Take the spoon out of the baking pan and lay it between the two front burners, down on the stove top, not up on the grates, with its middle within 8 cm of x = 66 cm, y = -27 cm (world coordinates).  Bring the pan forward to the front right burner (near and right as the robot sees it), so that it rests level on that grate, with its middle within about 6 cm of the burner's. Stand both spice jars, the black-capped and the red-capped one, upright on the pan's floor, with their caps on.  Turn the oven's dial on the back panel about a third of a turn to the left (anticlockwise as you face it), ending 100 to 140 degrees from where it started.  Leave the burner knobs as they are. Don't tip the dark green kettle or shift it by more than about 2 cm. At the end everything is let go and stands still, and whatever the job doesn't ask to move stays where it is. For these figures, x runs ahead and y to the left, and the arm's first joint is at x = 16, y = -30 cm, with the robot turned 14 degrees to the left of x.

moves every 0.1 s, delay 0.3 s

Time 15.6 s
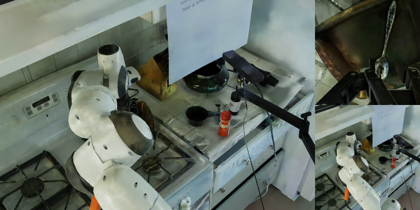C542 R459749510503599515403499525039e467659384

R495553516500505503500
R494536514501503502500
R493521513502502502500
R494510512503502502500
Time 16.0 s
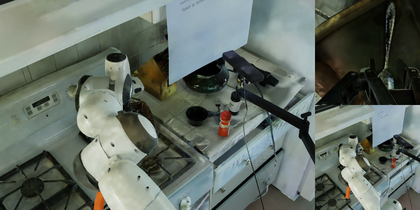C542 R459764511498600509406495532039e468665389

R496506511503502502500
R497506510503502502500
R498507509502501502500
R499508507502501501461
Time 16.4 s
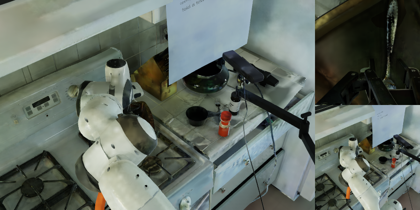C542 R458768512498600509406495533039e468669391

R499507505501500500461
R499505503501500500465
R499502501500500500475
R499499500500500500485
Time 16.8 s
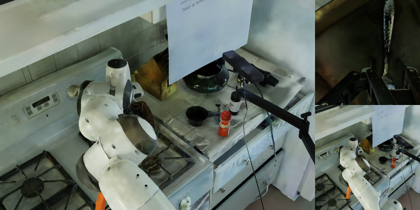C542 R458769514497599511406493534025e469670392

R500498500500500500494
R500498499500500500495
R501498499500500500495
R500498499
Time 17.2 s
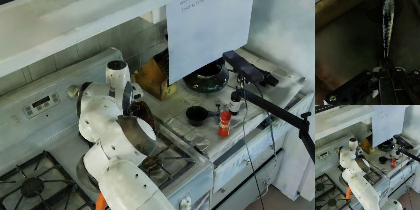C542 R457770515497599512406493534005e468671392

R501498499
R500498499
R500498499
R500479499
R500459499
R501437496
R503423490498498499495
R501434468497491499495
R497452448497483499495
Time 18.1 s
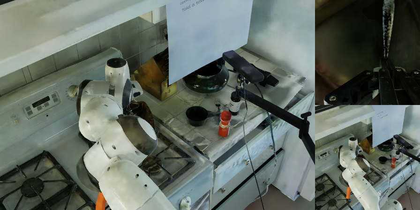C542 R456763517496599514406491534005e469668391

R495479429497477498495
R495498416497473498495
R496508411498471498495
R498510409498470498495
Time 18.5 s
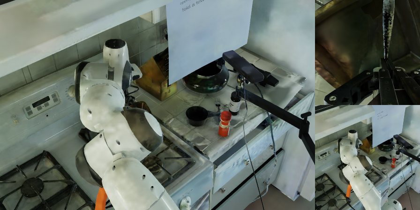C542 R455744511494599513403491523005e471656385

R500508409498470499495
R500505409498470500495
R500503411498470500495
R499503411499469501495
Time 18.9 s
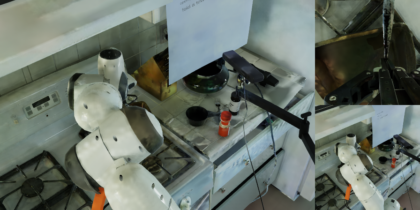C542 R452747491493599511400494496005e472643372

R498503413499469501495
R498503413499469502495
R497509415499470502495
R497514416499470502495
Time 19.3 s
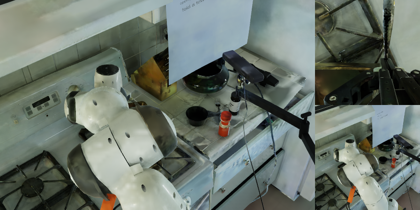C542 R450749470492599507405495468005e480632361

R498533429499475502495
R499549442500479502495
R503560463500486502495
R505566479500492501495
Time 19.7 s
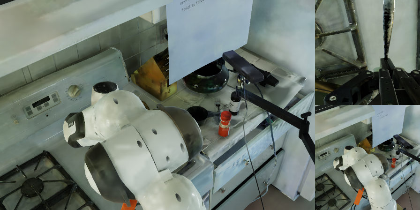C542 R448753449490599504418494444005e488626354

R509558493501496499495
R511548501501498497495
R509531503501498498495
R505516504
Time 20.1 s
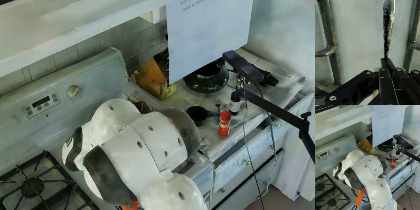C542 R447769439486599502424491436005e485627355

R503506505
R503502505
R503501504
R503502502
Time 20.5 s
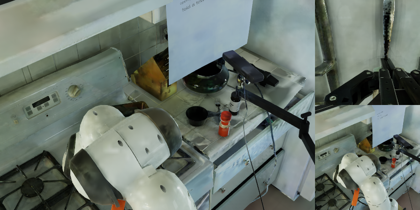C542 R449776439488599502424492435005e480630358

R503502501
R502502501
R502502500
R501502500
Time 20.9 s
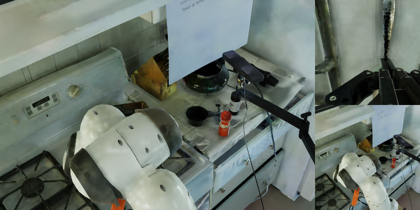C542 R449776440488599502425492434005e480631359

hold
hold
hold
hold
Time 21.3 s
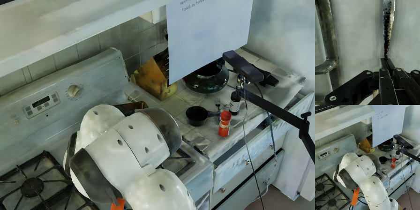C542 R449776440488599502425492434005e479631359

hold
R500499500500500500535
R500499500500500500535
R500499500500500500532
R500500500500500500523
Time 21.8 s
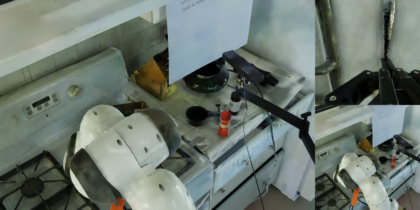C542 R449777440488599502425493434008e479631359

R500500500500500500513
hold
hold
hold
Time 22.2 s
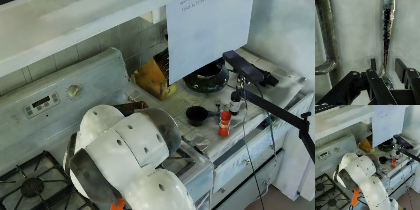C542 R449777440488599503425493434041e479631359

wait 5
R500481500
R500463500
R499442502500501499500
R497427500500502498500
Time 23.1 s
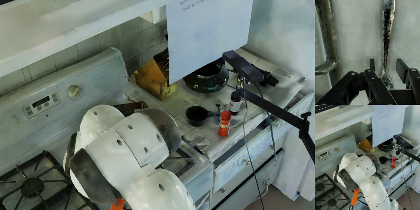C542 R449776440488599503425493434039e481630358

R491429509503505495500
R488437519507507491500
R486461530510509487500
R485482539512510483500
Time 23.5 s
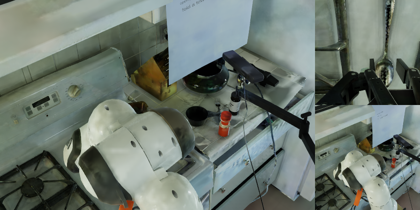C542 R448760445491599507425498434039e486626354

R485498545513511480500
R486506552515512477500
R487509558516512476500
R487508561517512475500
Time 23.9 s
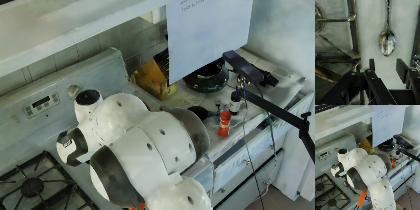C542 R442748454501598519421512440039e487626352

R487506563518512475500
R487503564519512475500
R486501565519511475500
R485499565520511475500
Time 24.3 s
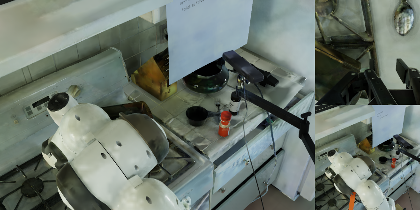C542 R436751469521593531419534452039e469636355

R485497563519511475500
R485497562519511476500
R487496554517509479500
R490495546515507482500
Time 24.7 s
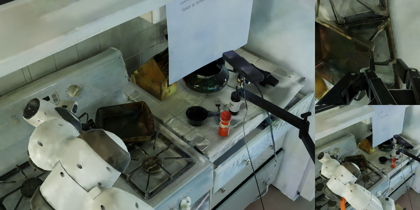C542 R431753484541581542423555467039e453653359

R494493535512505486500
R496490525510504490500
R498487516508503493500
R500486510506502494500
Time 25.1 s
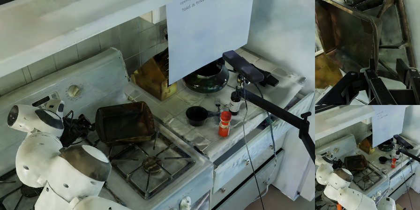C542 R427756496555569547431569479039e445670364

R501485506505502495500
R502486504504502496500
R502487503504502496500
R502491502503502497500
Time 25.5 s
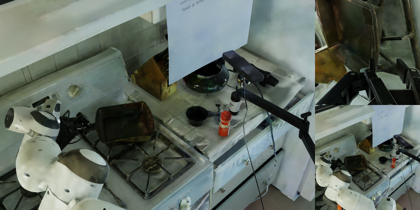C542 R426756499557566549433572482039e444676367

R501495501502501498500
hold
hold
hold
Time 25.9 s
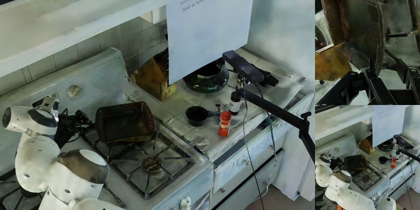C542 R426752500560563550434574485039e444676367

hold
hold
hold
R508508506
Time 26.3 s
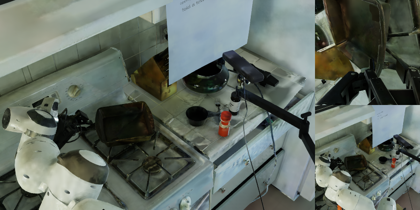C542 R426753500560562550435574486039e444677368

R517517513
R524524518
R526529523
R523530522
R519528520500499502500
R512524516
R507521513500499503500
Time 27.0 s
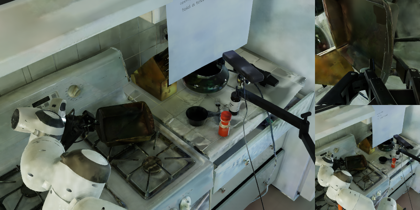C542 R435758506562561550436576487039e445680371

R501515509500499503500
R497511506500499503500
R495508504499498504500
R494506503499498504500
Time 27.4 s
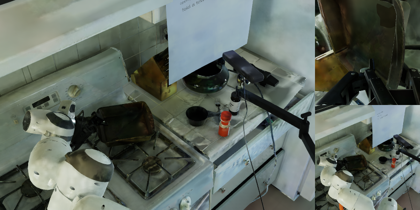C542 R440764509563560550437577488039e446684374

R495506502499499504500
R496506502499499504500
R496505501499499503460
R498504501499499503460
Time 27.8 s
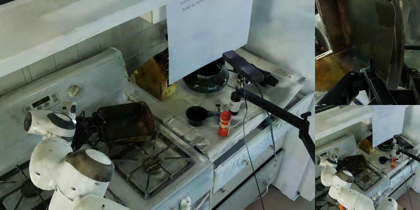C542 R440764510562560550437576488039e446684375

R498502499499500502464
R499500498499500501474
R500498498499501500482
R501498497499501500482
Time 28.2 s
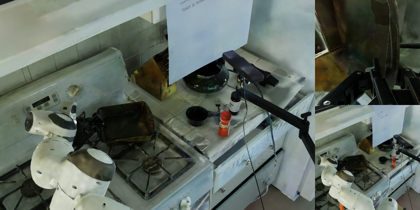C542 R439766511560561551435575487019e447685375

R501498497499500500482
R501498497
R501498498
R502498498
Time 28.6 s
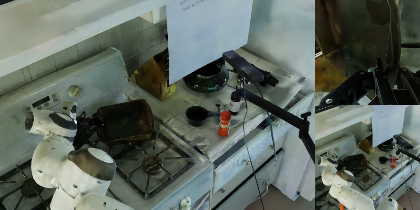C542 R439766511560562551434574487018e447684376

R502498498
R502482498
R502467498
R507454491499498499490
R512446484500496499490
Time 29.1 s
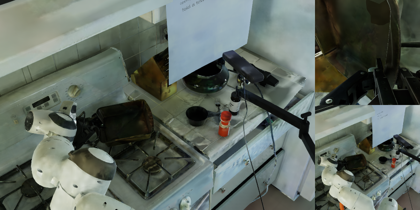C542 R438766511560562551434574487018e447683375

R523457465500492498490
R532472449500487498490
R539488435500484498490
R544497426499483499490
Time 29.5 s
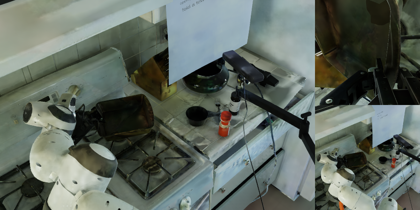C542 R439754509558563552433573485018e448674370

R550500422499483500490
R551500422499484501490
R547496426499483503490
R543492429499483504490
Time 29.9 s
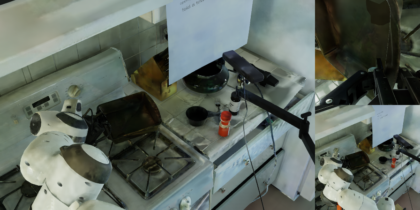C542 R448751494550562561439575474018e447659355

R540489433500483504490
R538487436501484504490
R530495450502487503490
R523501465504490503490
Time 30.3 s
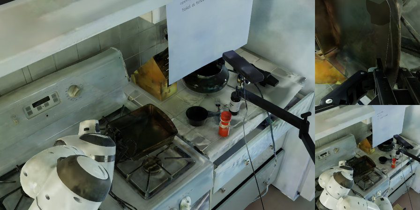C542 R462754473538564567445573460018e449650338

R513506488506494501490
R506508506508497499490
R501506517509498498490
R497507522509499499490
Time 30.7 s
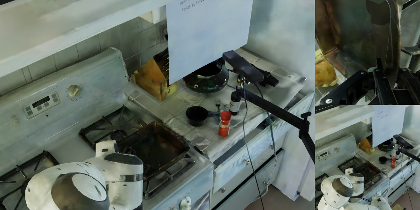C542 R472761454527570566447568450018e449650329

R497499524509499499490
R496496523507499500490
R500500500500500500490
hold
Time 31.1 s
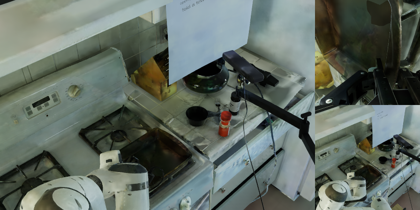C542 R473765454527567569448571451018e444657327

hold
hold
R500500500500500500526
R500500500500500500526
R500500500500500500525
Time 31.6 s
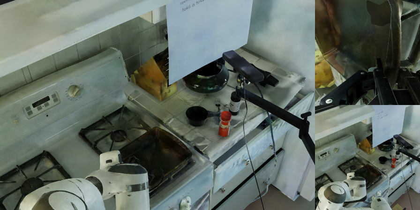C542 R473765454527567569448571451018e443659327

R498497503501500500516
R497492507502500501507
R497491508
R497491508
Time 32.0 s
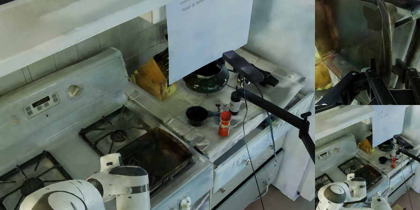C542 R474767452528568568449570450044e443659327

R497492508
R498494506
R498496503
R499498501
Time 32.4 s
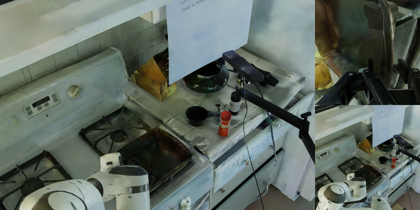C542 R473766453528568568449570451044e443659327

hold
R495489488
R490477476
R487464464
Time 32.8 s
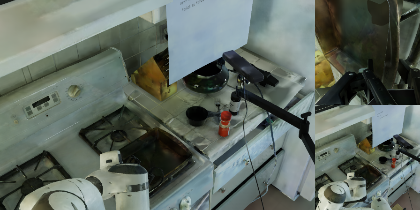C542 R473765454527567569448571452044e443658325

R486458454
R492449459497501500500
R499444469495501501500
R520455491499507506500
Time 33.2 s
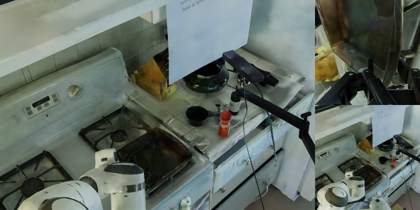C542 R469754450527564572449573454044e450651317

R537469508503513511500
R555490526508520514507
R565499538514525516507
R568505546518527517509
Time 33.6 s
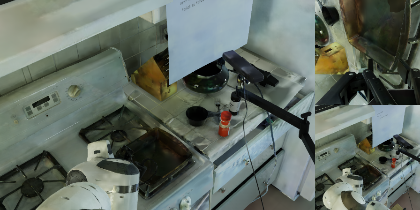C542 R471738445529565571444571458044e462640308

R570507549521528516500
R569506552523528515506
R567506553523528514500
R566508553523528514506
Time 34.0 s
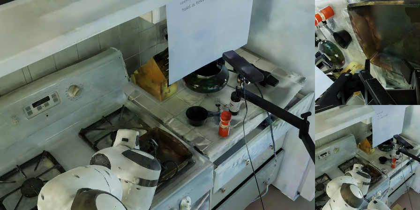C542 R492740456536564568423561483055e457642321

R566510554522528514500
R565512554521528515508
R565514554521528515500
R565515554520527516506
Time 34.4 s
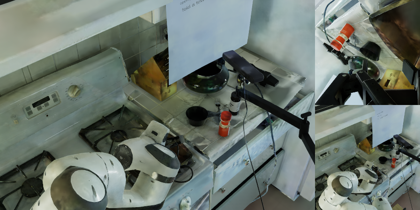C542 R514741470547558567414547520062e449652342

R564517554520527516500
R559518550518525514505
R553519546516523513500
R540518537513518510500
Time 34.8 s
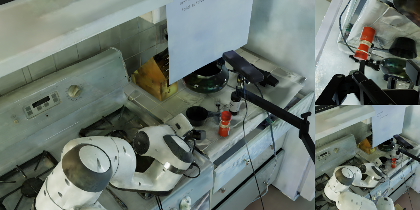C542 R535743484556554563418525552069e451659362

R530518530510514508500
R517518521506510506500
R509517514504507504500
R504516510502505502500
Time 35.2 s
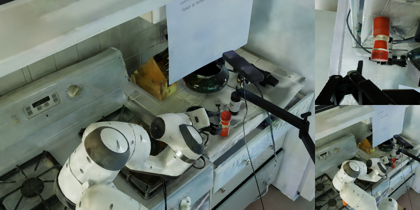C542 R551744495562553558429506570072e457663377

R502516508502504502500
R501516506
R501516505
R500516503
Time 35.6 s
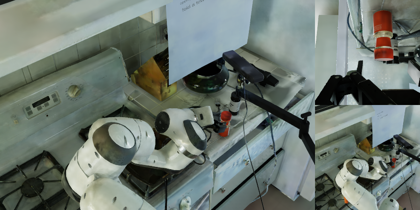C542 R554745498563553556433501574072e460665381

R500515503
R499515502
R499515502
R500513502
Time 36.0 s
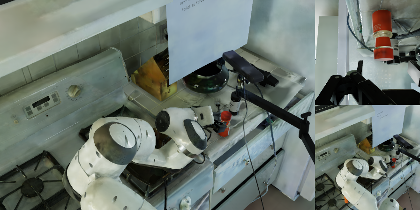C542 R554745499563553556434500575072e460665382

R501509502
R501504502
hold
hold
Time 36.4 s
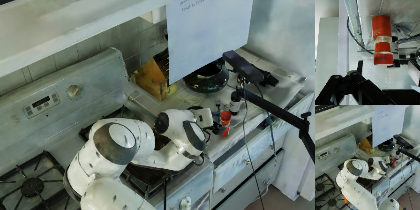C542 R554749499564554555434500575072e459667382

R499498499
R499498499
R500498499
R500498499
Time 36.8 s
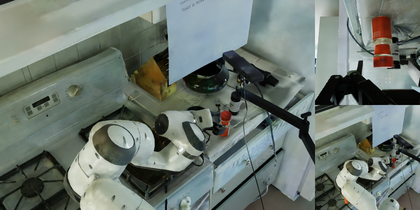C542 R554749500564553556434500576072e459669383

R500498499
R500498499
R500498499
R499498499
R499498499
R499499498
R500499498
hold
R500500498
R500501498
R500501498
R500501498
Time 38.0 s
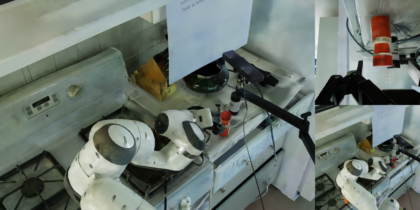C542 R554749500564553556435499576072e460668383

R508508506
R516514514
R525522523499499499500
R530528532
R531529536
R528529536501498498500
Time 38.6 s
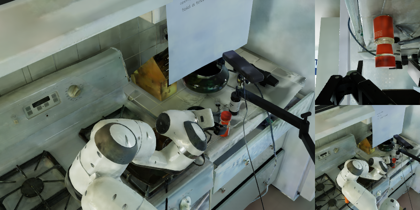C542 R557751500564554554435500576072e462669386

R520526531501497498500
R513523526501497498500
R506519520500497498500
R503515516500497498500
